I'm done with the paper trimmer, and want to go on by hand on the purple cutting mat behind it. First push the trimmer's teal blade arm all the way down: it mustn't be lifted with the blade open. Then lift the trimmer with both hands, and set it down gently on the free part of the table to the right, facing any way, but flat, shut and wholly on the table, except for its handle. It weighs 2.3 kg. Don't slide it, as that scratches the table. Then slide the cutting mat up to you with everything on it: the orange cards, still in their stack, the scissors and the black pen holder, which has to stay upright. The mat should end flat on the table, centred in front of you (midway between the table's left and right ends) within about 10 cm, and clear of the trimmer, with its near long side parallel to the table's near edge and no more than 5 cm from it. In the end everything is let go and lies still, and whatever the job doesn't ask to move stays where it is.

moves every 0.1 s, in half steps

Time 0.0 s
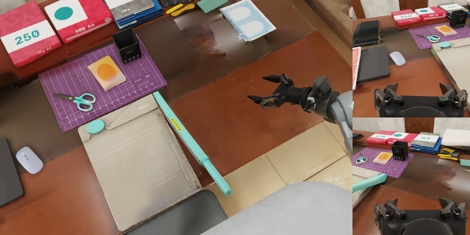C567 R564718366439559553565500576090e632680237 L407719249483560578598501520089e470675121

R494500495495500502460 L500504513500506500485
R487500491491500505460 L501508525500510500485
R472496484485498508460 L502516546498518499490
R461498474479498512460e524466523 L503522562497526501500e376502513
R470496483485498508460e531454519 L499516548499520502500e394488508
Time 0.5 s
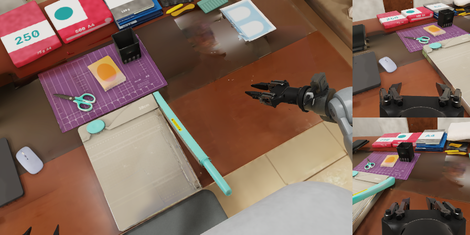C567 R559717364434559547565513575037e634678240 L407721259493560580600501507075e455677122

R476506477482496505464 L500520545498518499500
R467504473478498509479 L502524559498524499500
R467500477479498510494e534438530 L501520561497524501500e387492540
R469506473477498506500e538424536 L500522560497524501500e387482545
R468510471475498506500 L500524563497526501500
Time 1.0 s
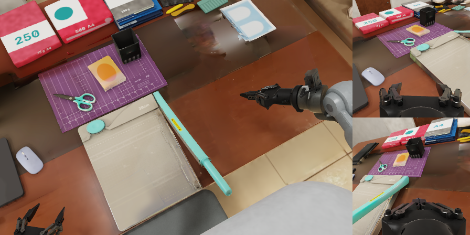C567 R550716357428561534562534571000e641665247 L408726275511561578599502484075e426675133

R469508472479496507500 L499524557498524499500
R469508472478496509500e517446537 L500522560498524499500
R467506473476498508500e515440541 L498524564497526501500e407478577
R471508472478498505500 L496520558497524501500e419480574
R469506473479498507500 L494524557496522500500
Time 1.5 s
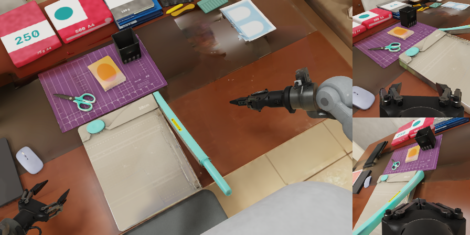C567 R541716350422559521557553563000e644653256 L409731290529562573593501462075e405673151

R465506472477498511500e505460540 L500526564497524501500
R469506473478498509500e504456542 L496520563499524502500
R471508472477498506500 L496520563498524499500
R467506473476498508500 L495520569498524499500
R468506475478498509500e496460545 L495520564500522500500
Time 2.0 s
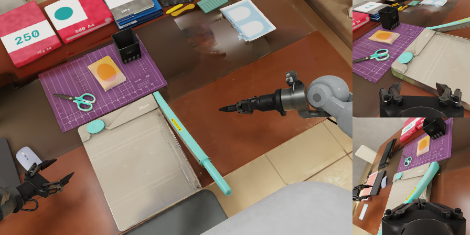C567 R532716344416553509550571550000e644646264 L410736306545563563581501441075e399681174

R467502477478498509500e495452551 L496520563499522502500
R468508471476496508500 L497522565497524501500
R469506473479496507500 L498518564498522499500
R469508473479498507500 L493522564497522501500
R465504472477498511500 L493524564497524501500
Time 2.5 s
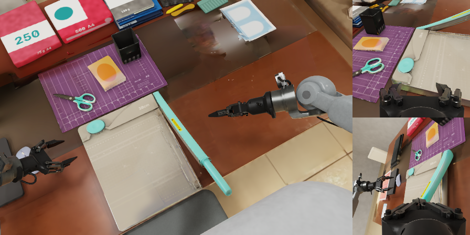C567 R523715337411545498542584536000e642639275 L411740322557564551565501424075e398684201

R469506472478498509500e482468549 L496520563498522499500
R476508477481498506500e482470545 L492518552496516500500
R479508479485496504500 L491516540496514500500
R484506483487498503500 L495512533498512499500
R486504487489498504500 L495514524498508499500e500472554
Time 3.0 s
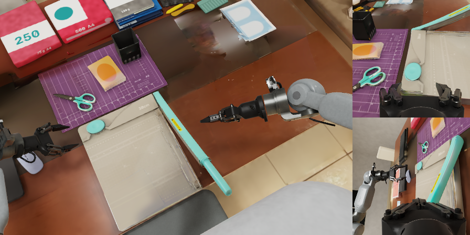C567 R517715333408538491535590524000e639634284 L411743333565564540553500415075e401680224

R490506488492500503500 L496512518497506501500e498472541
R492506494495500502500 L494510513498504504500
R493504492 L498506513500504500500
R495504493496498500500 L500506509498506499500
R495502493495500502500 L499506511
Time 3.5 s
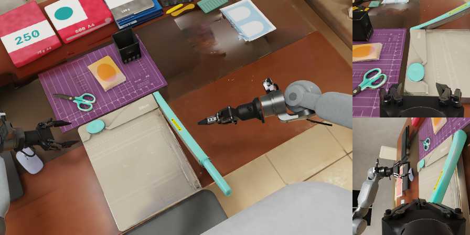C567 R515715331407536489534592520000e637633287 L411745337566565537548500413075e402676233

R495502493 L497504510500502500500
R496504494496500500500 L498506508500504500500e501478525
R495502493 L498506508e500476527
R496504494 L496506503
R500504496 L498504499
